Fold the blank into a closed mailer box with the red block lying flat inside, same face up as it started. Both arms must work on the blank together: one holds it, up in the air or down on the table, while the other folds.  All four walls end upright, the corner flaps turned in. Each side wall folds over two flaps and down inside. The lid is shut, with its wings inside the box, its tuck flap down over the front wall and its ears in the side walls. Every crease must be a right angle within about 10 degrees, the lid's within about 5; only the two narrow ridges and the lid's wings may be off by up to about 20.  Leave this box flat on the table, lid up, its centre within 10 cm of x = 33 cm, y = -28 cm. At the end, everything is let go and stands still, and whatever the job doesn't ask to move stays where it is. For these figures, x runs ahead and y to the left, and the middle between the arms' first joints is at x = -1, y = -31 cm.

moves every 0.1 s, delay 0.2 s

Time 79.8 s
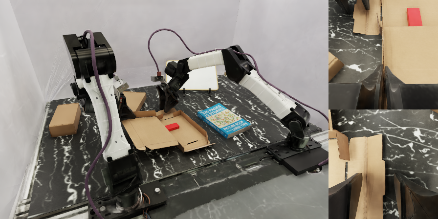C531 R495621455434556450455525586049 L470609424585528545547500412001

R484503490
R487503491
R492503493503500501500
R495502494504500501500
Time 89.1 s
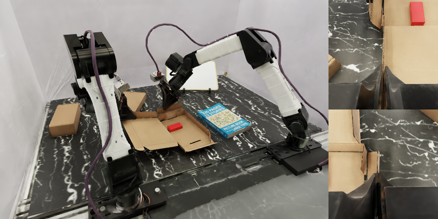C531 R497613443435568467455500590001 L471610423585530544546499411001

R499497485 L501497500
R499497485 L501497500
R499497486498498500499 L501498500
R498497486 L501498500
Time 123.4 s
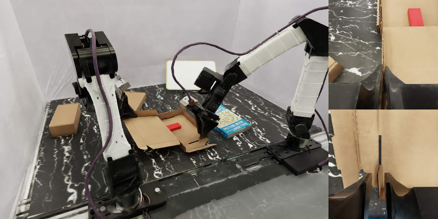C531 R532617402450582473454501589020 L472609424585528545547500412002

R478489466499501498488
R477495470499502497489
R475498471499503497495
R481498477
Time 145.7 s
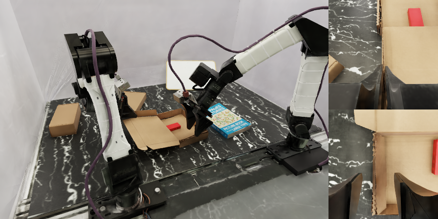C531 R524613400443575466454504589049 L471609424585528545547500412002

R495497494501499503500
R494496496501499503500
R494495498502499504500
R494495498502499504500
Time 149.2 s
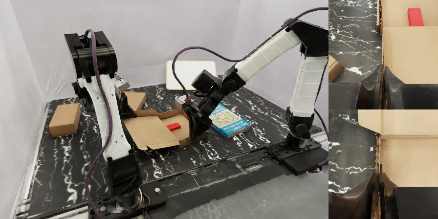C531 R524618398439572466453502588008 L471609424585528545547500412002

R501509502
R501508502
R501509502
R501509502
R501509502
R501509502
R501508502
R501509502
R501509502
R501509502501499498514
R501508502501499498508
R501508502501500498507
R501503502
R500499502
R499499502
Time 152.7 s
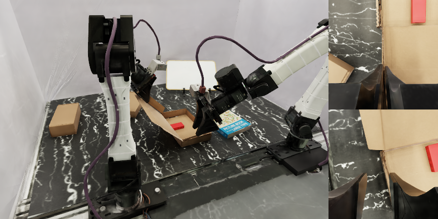C531 R525604391417556491483490598035 L485595431554580526541503409002

R492476497498522519500 L503501503487499527500
R494479501498518516500 L498501500490498520500
R494479503498517515500 L497500499491498518500
R495479503497516515500 L496501498492498516500
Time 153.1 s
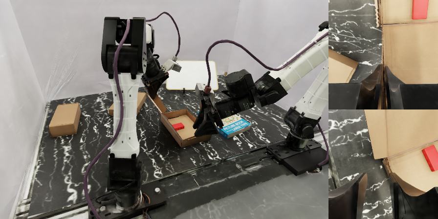C531 R524601388411545505499487599035 L490595434533593516537503407001

R496481499497515514500 L498501500492499516500
R497485499497512511500 L497502499494499513499
R497486500497513511500 L496502499495499511499
R498488500497513511500 L495503498495499510499
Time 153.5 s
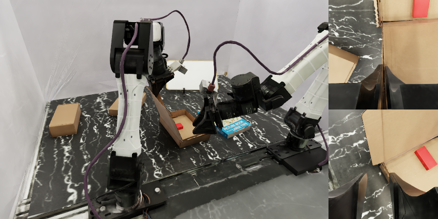C531 R523598387408536515511487599035 L492594435521597510536502407002

R499489497497514512500 L496503500495500510499
R500492498497511509500 L497503500495500509499
R500493502497509508500 L496503500496500508499
R500494504497507506500 L494503499496499506499
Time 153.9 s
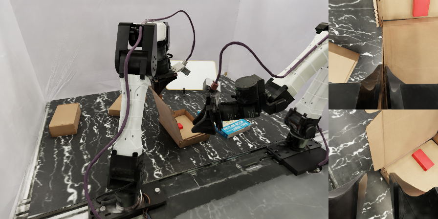C531 R523595386407529523520488597035 L493594435515599507535502406002

R500496503497505505500 L494504499497499505499
R500498501497504503500 L493504499498499505499
R500499500497503502500 L493504499498499504499
R500499499498502502500 L493504499498499504499
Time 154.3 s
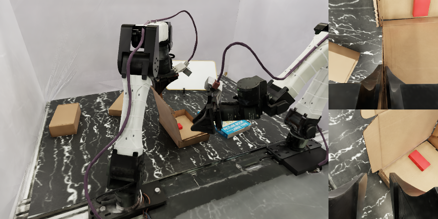C531 R522594386407525527525489596035 L494594435512599506534501406002

L494504499498499504499
L495504499498499503499
L496503499498499502499
L497504500
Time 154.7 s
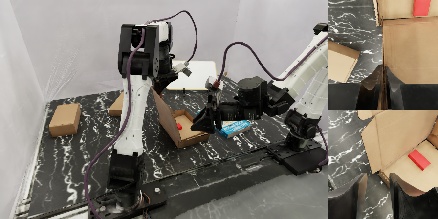C531 R522593386407524529528491596035 L493594435511599506535501406002

L498503500
L499503500
L499503500
L500503500
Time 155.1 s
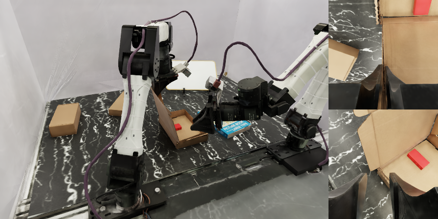C531 R522593386407524529528491596035 L493594435509599505535501406002

L500503501
L501503501
L501503500
L501503500
L500503500
L500503499
R495502497502503499500 L500504499
R489502495504507499500 L500504499
R483501493505510499500 L500505499
R477491493506513501500 L500506499
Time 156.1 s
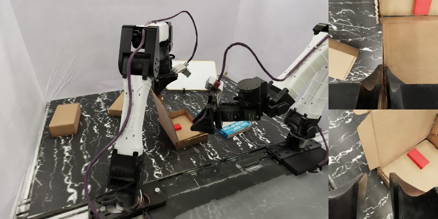C531 R522595386408525530528490595035 L492594435509600504535501406002

R476482496505515504500 L501506499
R480483499505515504500 L501506499
R486488502504514503500 L500507499
R492492504503511502500 L500507499
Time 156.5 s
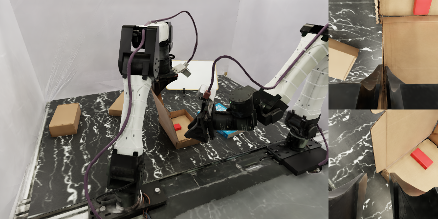C531 R517596382411525538535483592035 L492594435509600504535501406002

R493492504502509501500 L500507499
R492492502502509501500 L501507499
R489492500502509501500 L500508499
R489493498502509501500 L500508499
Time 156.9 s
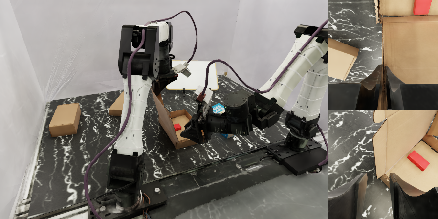C531 R514596382414523546542480588035 L492594435509600504536501407002

R492494499502507500500 L500508499
R495494501501506501500 L501508499
R497493502501505501500 L501508500
R497494502500504501500 L501508500
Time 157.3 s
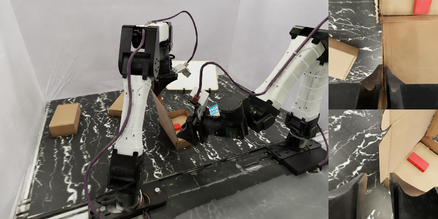C531 R512596381417522551546478586035 L492594435508600504536501407001

R497493501500503501500 L501508500
R496493500 L502508500
R497494500 L502508500
R499498501 L502508500
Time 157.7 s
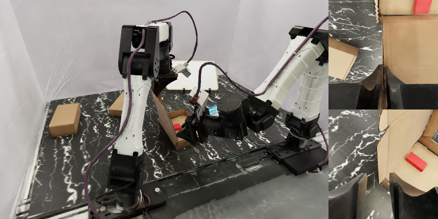C531 R511595381418521553548477584035 L492594435508600504536501407001

L501508500
L501508500
L501508500
L502508500
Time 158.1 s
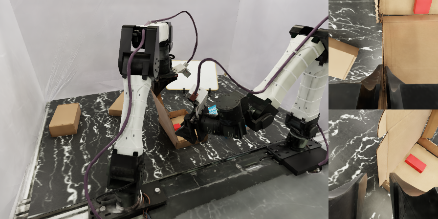C531 R511594381418520554550478584035 L492594435508600504536501407001

L502508500
L502508500
R492500504 L501507500
R485501509500501499500 L501506500
R481501512500501499494 L502505500
R480500515500500499494 L502505500
R488499515500499499483 L502504500
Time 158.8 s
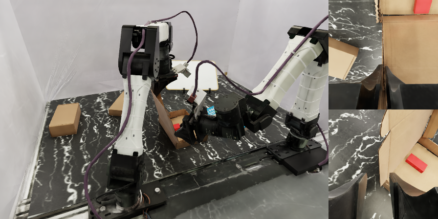C531 R509595381419521555550477583035 L492594435508600504536501407001

R494498513501498499487 L502503500
R498496509501497500481 L502503500
R501495507501497500489 L502503500
R502495507500497500485 L502503500
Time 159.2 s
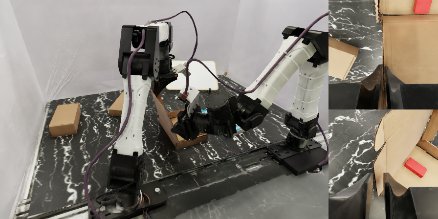C531 R506596385420522556552477582017 L492594435508600504536501407001

R504494507500498501493 L502503500
R504494507499492500495 L502503500
R504495507497486499500 L503503500
R504495507496479498500 L503503500
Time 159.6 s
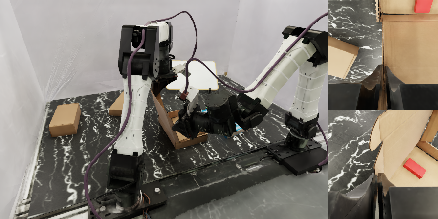C531 R506595385420522555551477583004 L492594435507600504536501407001

R503496507495475498500 L503503500
R502496507495473498497 L503503500
R501496506495472498497 L503503500
R501496506495471498497 L503503500500502499500
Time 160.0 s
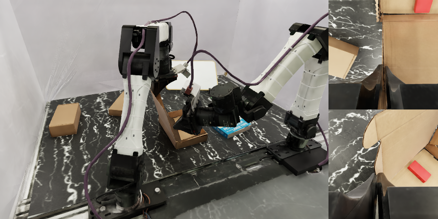C531 R507595386412527540536482592003 L492594435507600504536501407001

R501497505495470498498 L504503500500503499500
R502498503494470498498 L504503499500503498500
R503499501494469498499 L503503499500504498500
R504499500494469498499 L504503499500504498500
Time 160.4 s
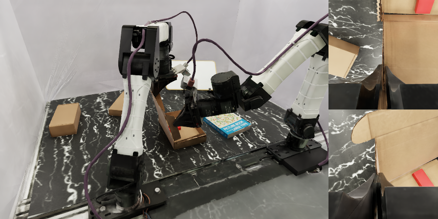C531 R507594389406531515512489599001 L491594435507600505535502406001

R505499499494469498499 L504503499501505498500
R505499499494470498499 L504503498501506498500
R504499498494471498499 L504503498501506498500
R503499497494473498499 L504503498501506499500
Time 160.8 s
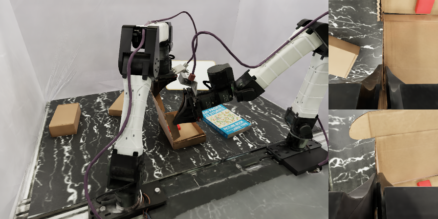C531 R507594390406533488486496599001 L491594435506600505534502406001

R503499496495475499499 L504503499501506499500
R504499495495479499499 L504503499501505499500
R504499495496482499499 L504503499500505499500
R505499495497486500499 L505503499500504499500
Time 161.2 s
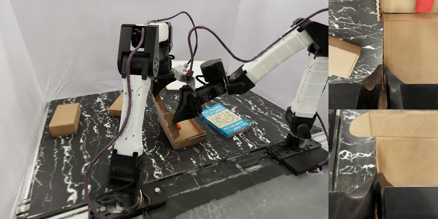C531 R506594391412534467465502594001 L491594435507600505531503405001

R505499495498489500499 L505503499500504499500
R506499494499492500499 L505503499500503499500
R505499494499493500499 L505503499500503499500
R505499494499493500499 L505503499500503499500
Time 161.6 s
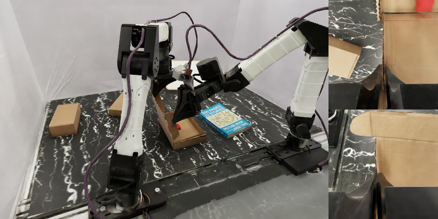C531 R506594392415534459458504591001 L491594435507600505530503405001

R505499495498494500499 L505503499500503499500
R505499494498494501499 L505503499500503498500
R504499494498495501499 L505503500501503498500
R503499494499496501499 L505503499500503498500
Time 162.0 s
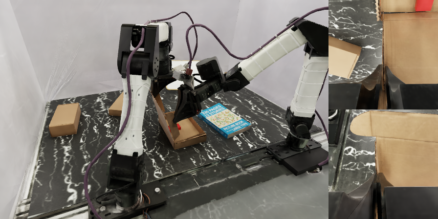C531 R506594392416534458457504590001 L491594434506600505530503405001

R502499495499497500499 L505503500500503498500
R501499496 L505503500500503498500
R501499496 L505503500500503498500
R501499496 L505503500500503498500
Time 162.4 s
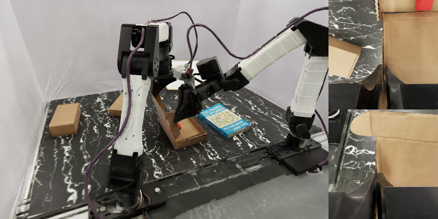C531 R507594392417533456455504589001 L491594434506600505530503405001

R501499496 L505503500500503498500
R501499496 L505503500501503498500
R501499496 L505503500501503498500
R501499496 L505503500501503498500
R501499497 L505503500500503498500
R501499497 L505503500500503498500
R501498497 L505503500500503498500
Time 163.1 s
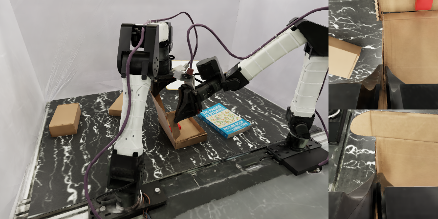C531 R507594392417534456455504589001 L491594434506600505530503405001

R500499497499499500519 L505503500500503498500
R500499497499499500519 L505503500500503498500
R500499498499499500517 L505502500500503498500
R497499508502504501500 L505503500
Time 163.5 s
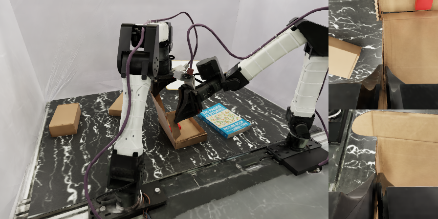C531 R508594390418533453452506588010 L491594434506600505530503405001

R495500513503506501500 L505503500
R495500513504507501500 L505502500
R495500513504507501500 L505502500
R501498515503506501500 L505503500
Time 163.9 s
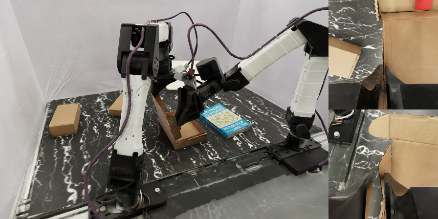C531 R509594388420532449449508585019 L491594434506600505529503404001

R509495516502504501500 L505502500
R519488515502505503508 L505503500
R527482515502507504508 L505503500
R523483504503511504512 L505503500
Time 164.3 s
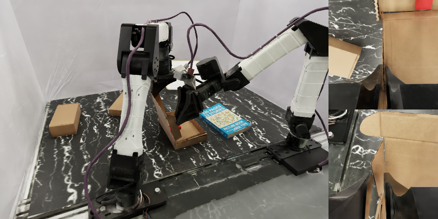C531 R508593391418533453453507588020 L491594434506600505529503404001

R512485496503514505507 L505502500
R503490492503517504505 L505502500
R498493489502519504500 L505503500
R496489491503521506500 L505503500
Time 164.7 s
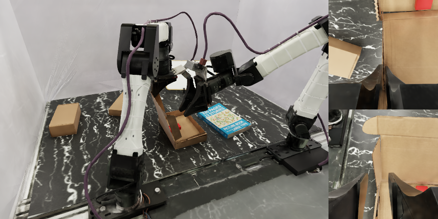C531 R514586393412529463461501592032 L491594434506600505529503404001

R495484495503523508500 L505503500
R492486496505525508500 L505503500
R490489496507526507500 L505502500
R489494495509527506500 L505502500
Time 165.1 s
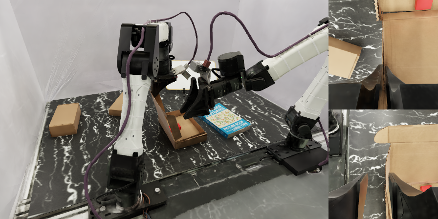C531 R513583386406527477475497597033 L491594434506600505529503404001

R488496497509529505500 L505503500
R487496500509529505500 L505503500
R487493503508527506500 L505502500
R488485506507524508500 L505502500
